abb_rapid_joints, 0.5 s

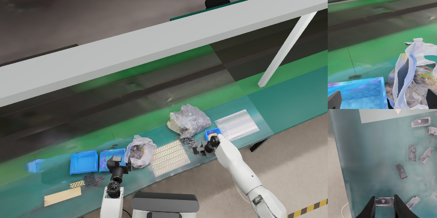R joints -28 -45 48 84 22 -8 75, 543 -236 41, -7 25 -97, 96 29 0, 20. L joints -30 4 3 -125 5 27 0, 449 262 175, 92 3 -38, 2 -100 -1, 89. Camera 78 9 1430, 49 2 -87, 6 -100 1
T_ROB_R: MoveAbsJ [-28.2,-44.6,47.7,84.0,21.6,-7.7,75.1], vmax, fine, tool0;
T_ROB_R: g_MoveTo 19.7;
T_ROB_L: MoveAbsJ [-30.1,4.2,3.4,-125.0,4.7,27.3,-0.2], vmax, fine, tool0;
T_ROB_L: g_MoveTo 89.4;

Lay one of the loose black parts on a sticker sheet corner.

T_ROB_R: MoveAbsJ [-28.9,-41.9,49.6,88.7,23.6,-14.5,76.9], vmax, fine, tool0;
T_ROB_R: g_MoveTo 0.0;
T_ROB_L: MoveAbsJ [-30.0,4.2,3.5,-125.1,4.8,27.6,-0.2], vmax, fine, tool0;
T_ROB_L: g_MoveTo 89.2;
